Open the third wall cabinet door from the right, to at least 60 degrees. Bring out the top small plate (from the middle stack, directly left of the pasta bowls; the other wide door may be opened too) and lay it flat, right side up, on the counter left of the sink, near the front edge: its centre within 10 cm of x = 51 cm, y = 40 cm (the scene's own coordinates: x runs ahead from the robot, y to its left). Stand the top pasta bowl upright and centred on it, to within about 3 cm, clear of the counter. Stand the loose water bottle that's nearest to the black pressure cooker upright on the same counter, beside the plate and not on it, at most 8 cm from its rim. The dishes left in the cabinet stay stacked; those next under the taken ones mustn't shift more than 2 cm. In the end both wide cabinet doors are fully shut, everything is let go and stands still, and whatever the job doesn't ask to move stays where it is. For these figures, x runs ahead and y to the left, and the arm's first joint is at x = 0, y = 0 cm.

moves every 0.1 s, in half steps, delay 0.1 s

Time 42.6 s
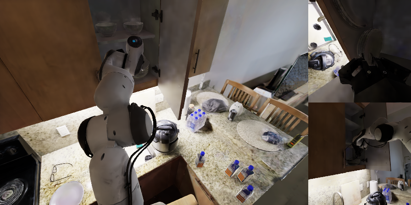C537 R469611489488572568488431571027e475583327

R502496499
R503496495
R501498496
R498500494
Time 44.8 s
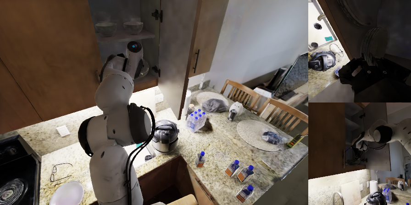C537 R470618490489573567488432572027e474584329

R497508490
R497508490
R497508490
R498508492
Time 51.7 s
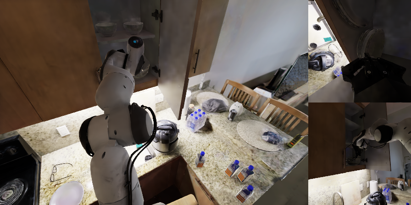C537 R470609489487572568489431571005e475583328

R494436508508500498495
R495452510505502496495
R495460510
R495460510
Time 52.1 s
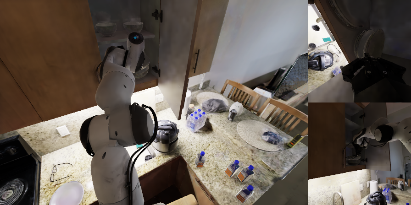C537 R470606489486572568489430571005e476583328

R495458510505502496495
R495460512505500496495
R497468511505500496495
R499478511
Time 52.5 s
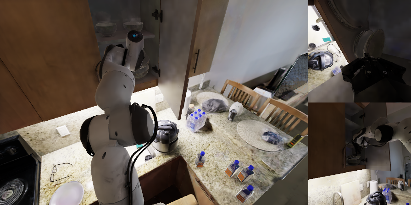C537 R469602490487571569488429570005e476583328

R500488508
R500496506
hold
hold
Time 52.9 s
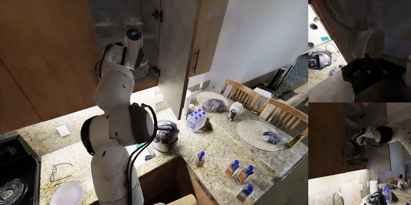C537 R469601491488570570488429569005e475584329

hold
hold
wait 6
R509496462500488500495
R518492428498478501495
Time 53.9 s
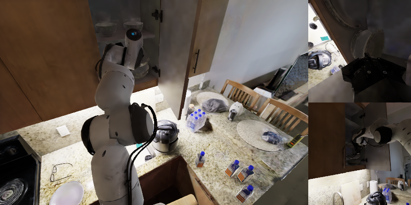C537 R469601491488570570488429569005e476583327

R532490373498460501495
R538490325499446502495
R536502290498438507495
R530518269497434509495
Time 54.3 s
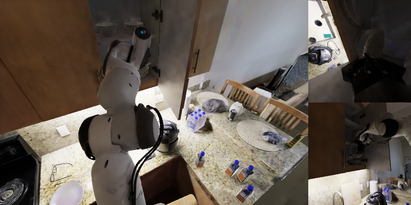C537 R480598473477572566471430566005e483573313

R516550267499436509495
R508576274500436508495
R497612294500442508495
R491636313503444510495
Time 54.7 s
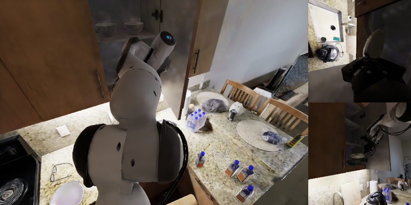C537 R487607445459573555454432557005e493565293

R481656336503450510495
R476668353505454509495
R462672369505458509495
R451670381505460509495
